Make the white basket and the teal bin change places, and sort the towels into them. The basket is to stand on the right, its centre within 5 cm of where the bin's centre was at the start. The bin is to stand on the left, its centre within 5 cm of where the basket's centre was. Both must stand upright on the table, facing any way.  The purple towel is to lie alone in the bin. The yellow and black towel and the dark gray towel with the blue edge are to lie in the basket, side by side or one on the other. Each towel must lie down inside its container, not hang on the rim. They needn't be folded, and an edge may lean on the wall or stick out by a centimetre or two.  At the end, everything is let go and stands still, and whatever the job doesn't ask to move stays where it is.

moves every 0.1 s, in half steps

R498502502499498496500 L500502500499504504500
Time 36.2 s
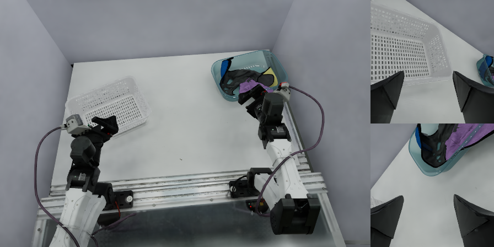C562 R562697379502540592575560472085 L418695359485515598578441521085

R497504505497494492500 L502502500495506509500
R491508509494488485494 L504506499491516518492
R486508512492480477494 L504506499484522527492
R480502515491474471492 L504502497483528535490
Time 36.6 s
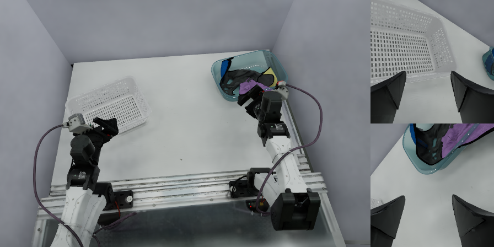C562 R562701380501545589579554472079 L418699359489522597583448521077

R477494518495470466500 L510490498484534539495
R475496520494468462495 L514482498486540541493
R477500518492466463500 L512484498485540543500
R478502518492468461495 L512486496485540543493
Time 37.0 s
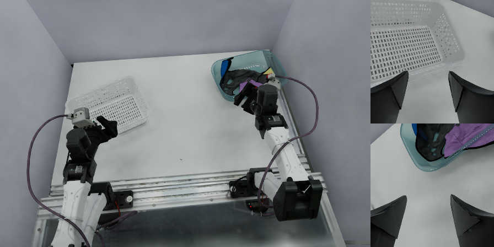C562 R559702383496550587590540482073 L419701358499532595592464513069

R478502518492468461500 L511488494485542545495
R478502518492466461494 L511490494485542545493
R480502517492468461500 L507490495485540545500
R484504517492470461495 L507490495485540543493
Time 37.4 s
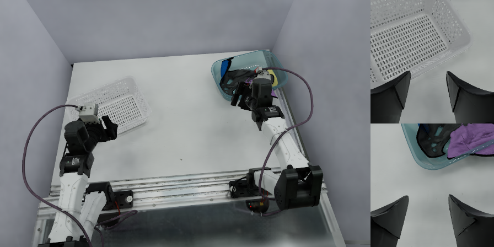C562 R556704386491556582597524495067 L421704358509543590599483499062

R482504517492470461500 L505490495485540543495
R484504517490470461500 L505490495485540543495
R487504518490470461500 L507490495485540543500
R489504518491472459500 L505492495485540543500
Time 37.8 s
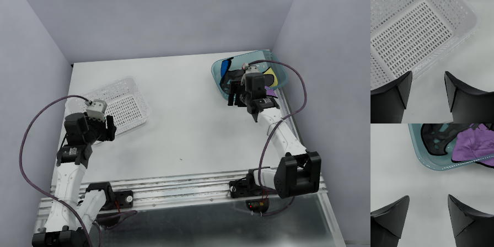C562 R552706388488563577599508509065 L421706357513555582599500484057

R488506516491472459500 L509490494485542543500
R488508516491472459500 L505490495485540543500
R491506518489472459500 L501490494485538545500
R491506518489472459500 L499492494485538545500
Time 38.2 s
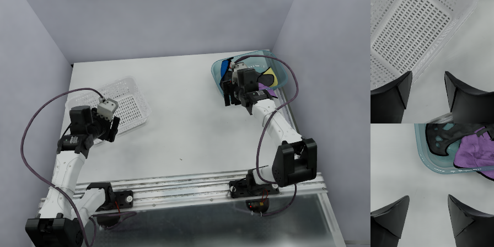C562 R550708391488569571597492523065 L422708356517567572592515464057

R491504518489470459500 L497492494485536545500
R490506514489470459500 L495492495483536543500
R490508514489470459500 L495494495483536543500
R490508514489472459500 L493492495483536543500
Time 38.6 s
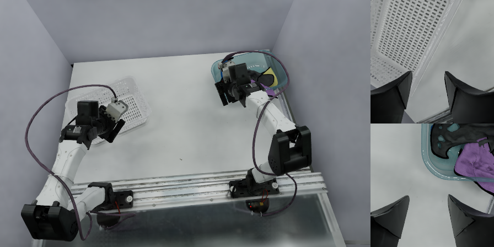C562 R547710394490575565590478538065 L423711355515578561581526447057

R490508514489472459500 L495492495483536543500
R492506515489472459500 L495492495483534543500
R494504513492474463500 L493490495486532539500
R498502511493480469500 L491488493489526532500
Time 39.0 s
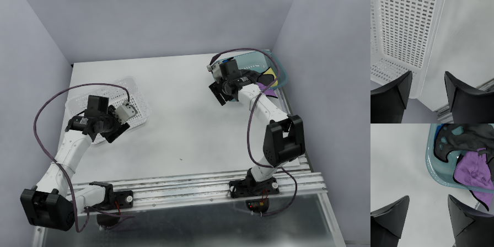C562 R545713397494580560579467551065 L423713354509586551565533432057

R497500507493482471500 L489486496491524530500
R495500509493482471500 L493486497491524530500
R495498509496482472500 L496486499490522526500
R497500507496484474500 L496486499492520524500
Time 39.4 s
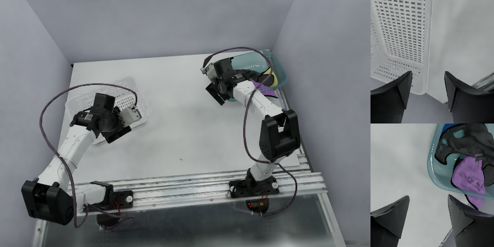C562 R543714398497582557570461559065 L422714353504590544554536424057

R499498504497486478500 L494484499493516519500
R501494504497492484500 L496482499498512514500
R501492504498494488500 L498482500500510510500
R502492502501498492500 L498480500501506506500
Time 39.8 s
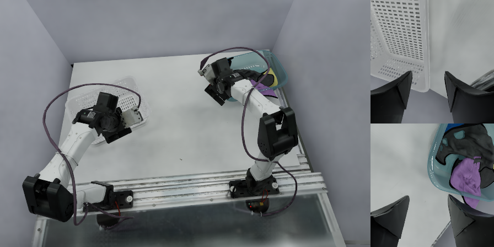C562 R543714399499583555566459563065 L422714353501591542548536420057

R500492500501498492500 L498480502503506504500
R500494500501500494500 L500480502
R500494500501500494500 L500482502
R500494500 L500484502
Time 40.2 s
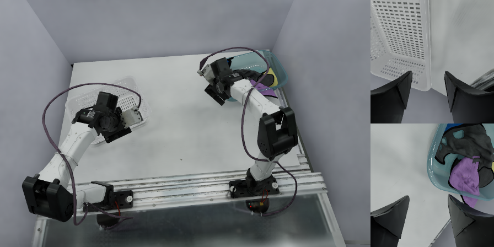C562 R543714399501583556565457563065 L422713353500591542547537420057

R500496502 L500488500
L500492500
L500496500
hold
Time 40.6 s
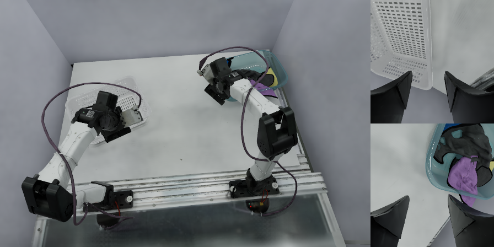C562 R543714399502583556564456563065 L422712353500591542545538419057

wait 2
R498516512 L500514510
R498534525 L500528522500498500500
R498556541 L499550535
R501570555502502502500 L499572545
R505562554505504503500 L498576539
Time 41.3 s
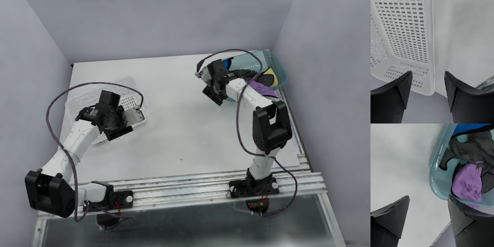C562 R542722403503584553563457565065 L422717357500591542545538419057

R507564556505504505500 L496580539
R509564559507504505500 L494580541
R508546547507502505500 L495566533
R505542542507500505500 L495562529
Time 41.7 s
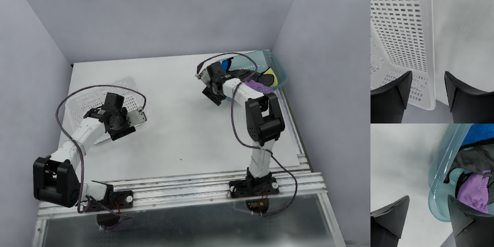C562 R543732409505585553563457564065 L422726361499591541544537419057

R504530538507500507500 L496552527
R503518532507500507500 L495542519
R503514522505500507500 L494536511
R503504516505500507460 L492526503500496498460
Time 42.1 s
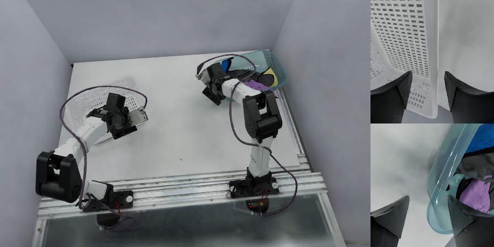C562 R543735412505584554563456564059 L423729364500590543544539419051

R500496512505500507460 L492524501498496498460
R502498510503500508460 L491524497498496498460
R501500506501500506472 L491524497498496498482
R500500502501500506477 L493522497496496499488
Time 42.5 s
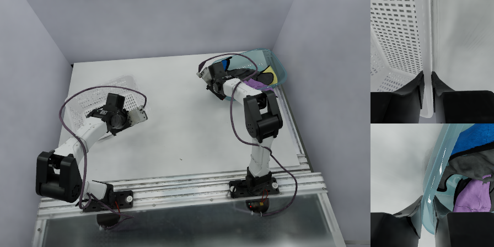C562 R544735414503583556565456562014 L422729365500589545545540420013

R498502498498498502486 L495520495496498499488
R499502496500500500486 L496520490494498499488
R499502496500500500486 L498520488492498501490
R499482496 L498498486492500501490
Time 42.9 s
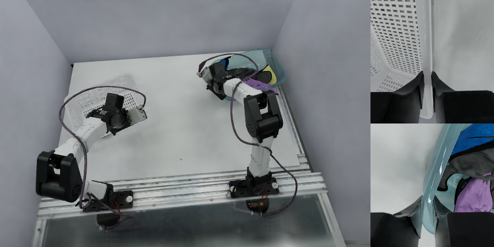C562 R544735414503583556565456562014 L422729366500589546546541421013

R499462496 L500478486492500501490
R499442496 L498456486492500501490
R501424496 L500436486492500501490
R504428499 L499440492
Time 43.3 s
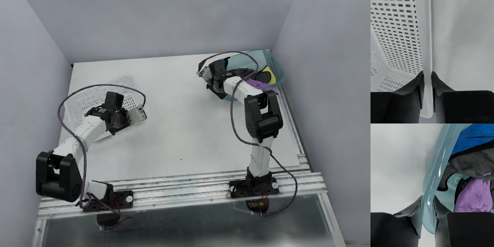C562 R543733413501585552565459564014 L422727363500591541546537419013

R505436503506502497490 L500448498
R505442507510502498490 L499458506
R506444509512502498490 L500462510506498501490
R506446511512502498490 L500462510508498501490
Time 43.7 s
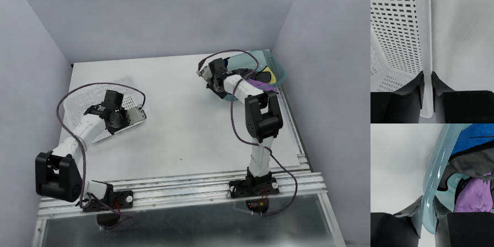C562 R543732412501586550565461565014 L422726362500592539546535418013

R506446511512502498490 L500462512508498501490
R504448514514502498490 L500466514508500501490
R503454520516502499490 L501470516510500500490
R501464522516502499490 L500478514510500500490
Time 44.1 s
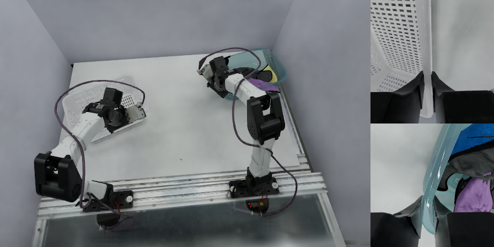C562 R544728411501586551565460565014 L422723363500592539546535418013

R503478520512502498490 L499486508508500501490
R505492517508502497490 L499490506506500501490
R504500514505502495490 L499490506506500501490
R504502512503502495490 L499494506
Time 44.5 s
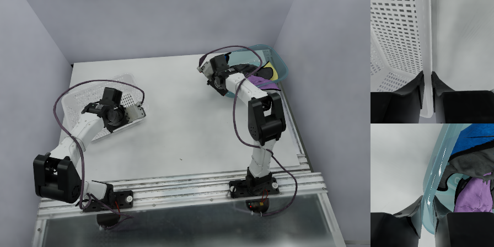C562 R544725412501584554565458563014 L422722363500591541546536419013

R503504508 L499496506
R503506506 L501498506
R500510502 L501500506
R500510500 L501500504
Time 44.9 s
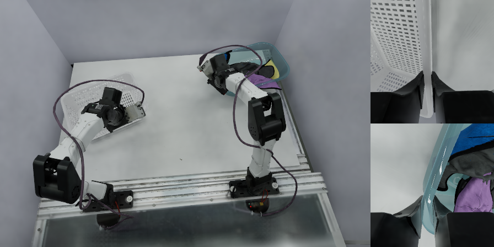C562 R544724413502583556565456562014 L422721364499591542546537419013

R500510498
R500512498
R500512498
R500512498
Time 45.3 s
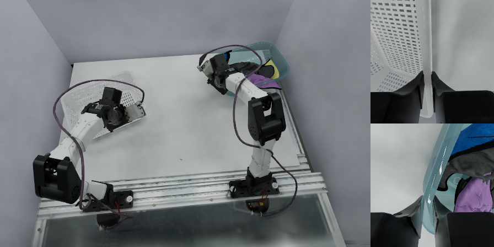C562 R544724414502583556565456562014 L422721364500590543546538420013

R500510498
R500506498
hold
hold
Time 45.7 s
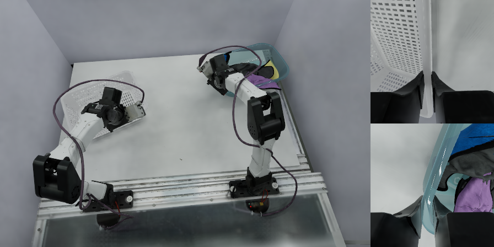C562 R544725414503583555565457563014 L422721364500590543546538420013

hold
R495500481500502502490 L511502504
R490500465 L518502509498504500490
R482500436500506502490 L531502519498506500490
R478498410500510502490 L545502529498510500490
R478484402505512503490 L553502538498510500490
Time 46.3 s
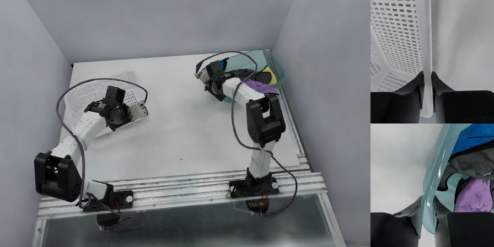C562 R541729405503585552563458565014 L425721366501590543543538418013

R481474404507516503490 L553504540498510498490
R487476405509518503490 L551502541500510500490
R491484402506520501490 L553502540500510500490
R499494417502518500490 L543502532500508500490
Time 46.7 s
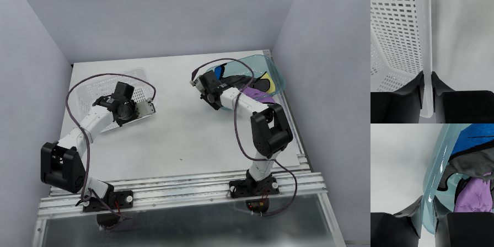C562 R535726393503583555566457562014 L433721371504590542538538416013

R501498415500520500490 L544502534500508500490
R504500408500520498490 L544504534498508500490
R505504392497520496490 L551504539498510500490
R509502405497518496490 L543506530498508500490
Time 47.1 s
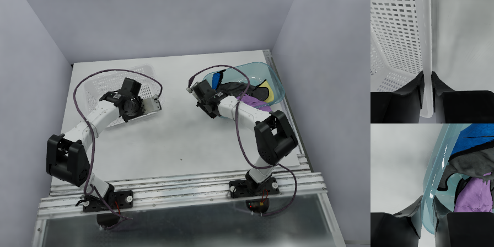C562 R531725382503583556569457559014 L439721375506590543535538414013

R510502407497518496490 L545506527498508500490
R513506405497520494490 L545506529498508500490
R511510389494520491490 L554504536498510500490
R517512404494518491490 L545506527496510501490
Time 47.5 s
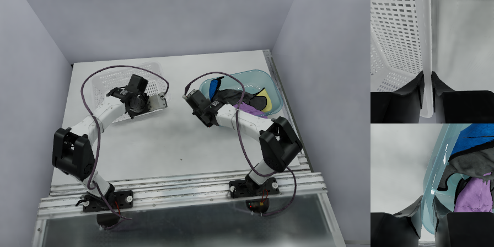C562 R525724371502582557571459557014 L445720380508590543531539413013

R516512408494520489490 L544508523496510503490
R516514408496522486490 L544510523494510503490
R508514397496520485490 L553510526494510503490
R514514413494518485490 L544512519494508503490
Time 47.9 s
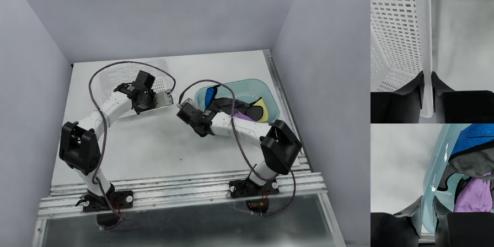C562 R519725360502582557573460555014 L452720384510589544528540413013

R515514419496520485490 L543514513492508503490
R516514423495522483490 L542514512492508503490
R507514414497520480490 L553512516494508503490
R509514428497516480490 L546514511494506503490
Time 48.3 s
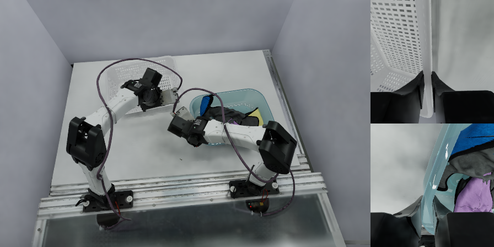C562 R511726349502583556576463553014 L458720388512589544524540412013

R515520429497518478490 L552516510492506503490
R520524432496520476490 L557516513492506503490
R526524435498518472490 L553516516492506503490
R531536442498514474490 L563518516493506505490
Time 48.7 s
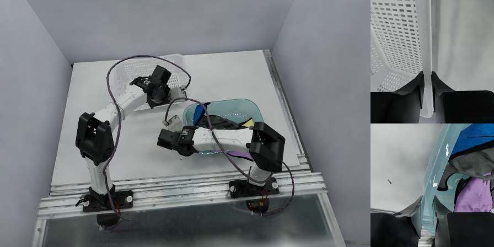C562 R504728340502583555578464551014 L467720391514589543521540411013

R544544459498514474490 L569520515493508505490
R554544471498514474490 L580520522493508505490
R555546475496514476490 L586522521493510505490
R555540477495512479490 L577526516493508505490
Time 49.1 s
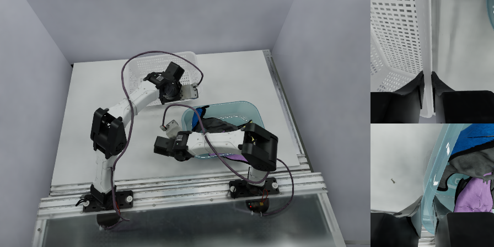C562 R503731338505582557578461549014 L480721396517589543517541410013

R557532477495512481490 L565532512491506507490
R555528479493512481490 L541540504491504507490
R553526479493512481490 L524548500491502507490
R553526479493510481540 L511554492491500507490
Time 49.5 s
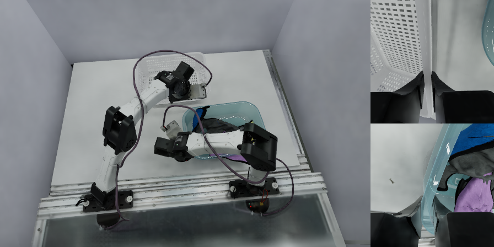C562 R504732338506582557578460549016 L487724399517589542515540409013

R553526477493510481540 L507554495493500507490
R546510470493510483535 L509550494495500505490
R534490462492506485500 L509550494495502505490
R517458453492504489500 L507546493495502505490
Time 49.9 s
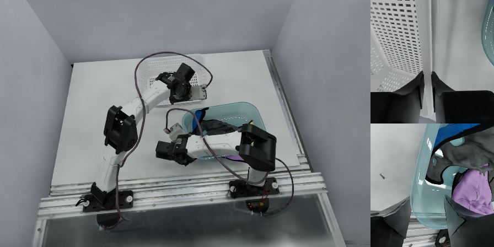C562 R508733336512581557577456546052 L488726399517589541515539409013

R504432447493504495500 L507542493495502505490
R496420448495504497500 L507538493495502505490
R515418457494512499500 L505536491495502505490
R539422467493520497500 L505536491495500505490
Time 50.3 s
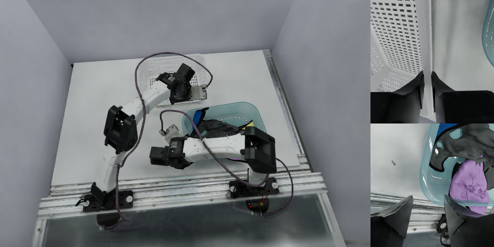C562 R505723330513581557578456545052 L488727399517589542515540409013

R568436495494536501500 L505536491493500505534
R585444515493546507500 L505532491495502505534
R573460515493538507500 L503524491495500505531
R580472522493540509500 L497504484492500503500
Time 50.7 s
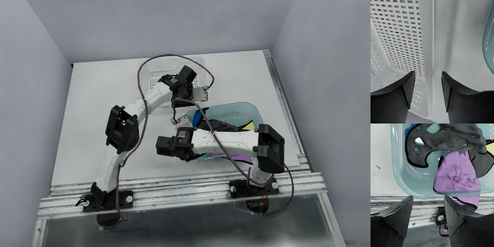C562 R513716333519581556587460529052 L489729400516589543514541410046

R582482519491540507500 L492490475492500503500
R571490511491534506500 L490486475492500501500
R570486517489536508500 L486458466492500501500
R565486514489534510500 L483432456492500501500
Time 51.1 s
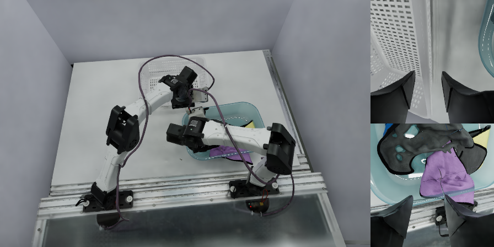C562 R522714339526581553592463512052 L488730398514590541513539409046

R564490510489534510500 L482416452494500499500
R574486517490540512500 L490394449497494492500
R578486520490542514500 L498380448502488486500
R562490510488532512500 L499394456502488486500
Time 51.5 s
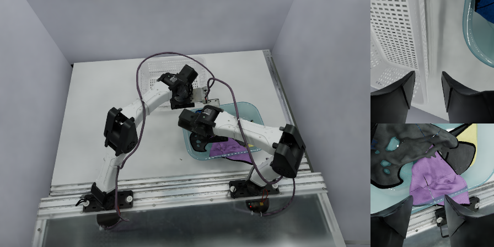C562 R532712345532582548594468492052 L488722393514591540515538409046

R567494512488536514500 L509422452499478482500
R565496512488536516500 L516448451497470480500
R552500506488528514500 L512462458497472482500
R555504514490530516496 L517466455497468478505
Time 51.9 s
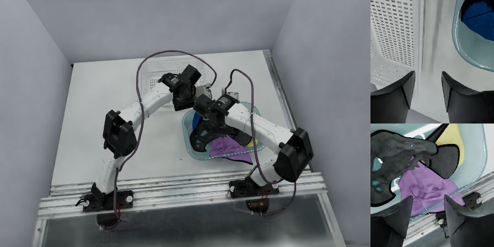C562 R543711350538583541592472472052 L492719388516590541527536411047

R551510518493530517500 L521468454498464476505
R540510512491524518500 L514468463499468478500
R548512519493528519500 L523468464500466476500
R546514523495530521500 L527468463502462471500
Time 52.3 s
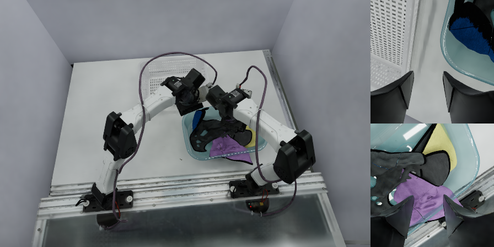C562 R551712355541585533586476456049 L496719384516589542542533415051

R535514517495524519500 L519468469502468475500
R542514522495528521494 L525468466502464473500
R541516526496528523494 L531466465504462471500
R532516521495522521500 L522466472502466475500
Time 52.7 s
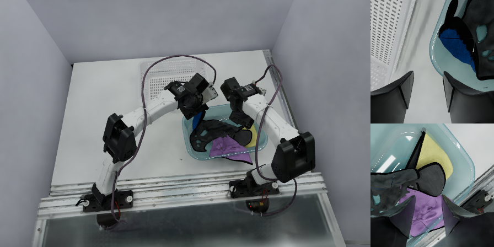C562 R561714360542587526577481439044 L501720379517588545557528423051

R541520528495528521500 L525468468502464473506
R538522533498528523500 L527466467502462471506
R527518528497522521500 L518466473502466475500
R534514535500526522500 L525466468502464471500
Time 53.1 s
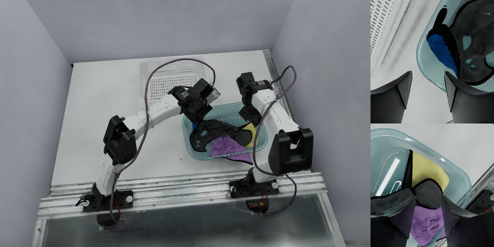C562 R570717363542589518565483426044 L505720375517586547570523433056

R528508538501524522500 L526466470504462471500
R520504537503520522500 L520466475502468475500
R517504532503518520500 L524466472504466473500
R504502524503510520500 L524466474504464473500
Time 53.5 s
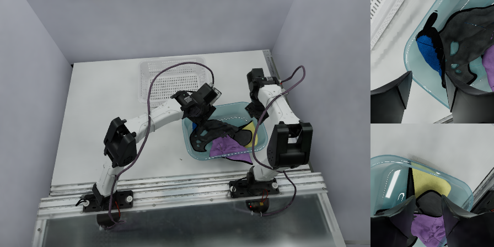C562 R576719367541590513557486419044 L510721371518585550581516444056

R497498521505508517500 L520468475502466475500
R495496517504506515500 L519466477502468475500
R490496512504502514500 L515466481502472477500
R487496510502500514500 L510466484503474481500
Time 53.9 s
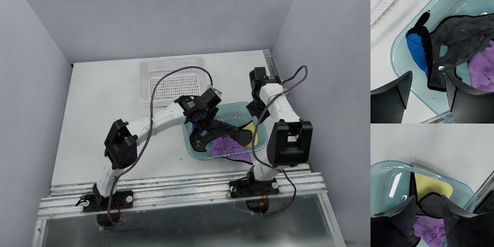C562 R577719369540591512555487417044 L514721368517583552589509455056

R487496508502500514500 L508466485503478483500
R487496508502500514500 L506464487503480483500
R487494508502500514500 L506466487504482485500
R489496506502500512500 L504466487504482485500
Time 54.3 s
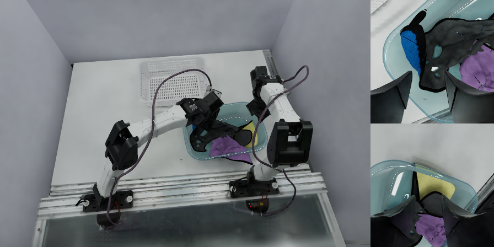C562 R576719370537592513554490417044 L516722366517582554593505463056

R490498504501498508500 L502464489504486487500
R494502499 L497466492502490489500
R496500499 L493466495503492491500
R500500498 L489464498503494493500
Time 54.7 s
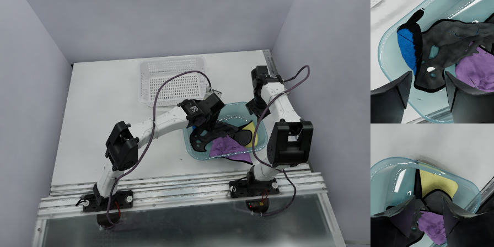C562 R575719370534593514555492417044 L518722365517582555594503467056

L489464498503496493500
L489464498503498495500
L489468498
L492478499
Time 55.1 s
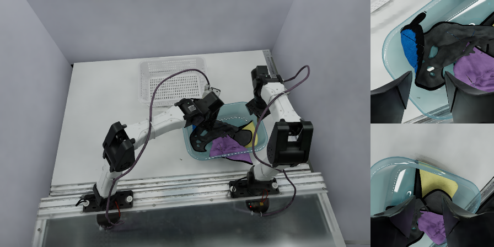C562 R575719370534593514555492417044 L517717365519580557595500468056

L494496499
L494510499
L494514499
L496512499
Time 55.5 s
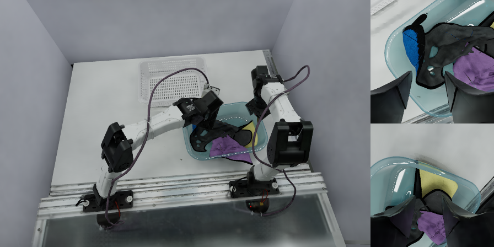C562 R575719370534593514555492417044 L517716365519580557595500468056

L496512499
L498510500
L500510500
L500510502
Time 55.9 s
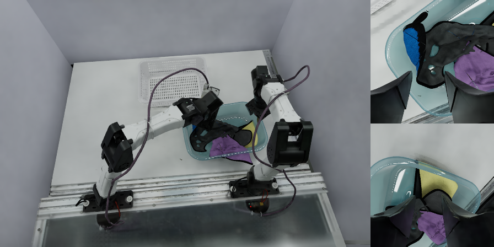C562 R575719370534593514555492417044 L516716365519580556595501468056

L500508502
L500508502
L495522517
L489536534
L485560547498500500500
L483574561
L494562552
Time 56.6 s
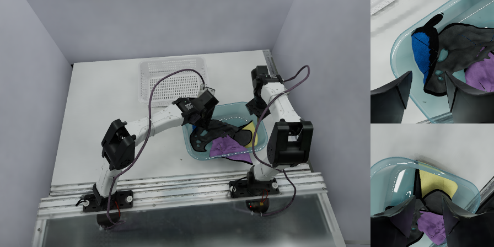C562 R575719370534593514555492417044 L512725371514582555596503471056

L509560533503504493500
L521560517505506491500
L522558511505506491500
L522552509503506491500
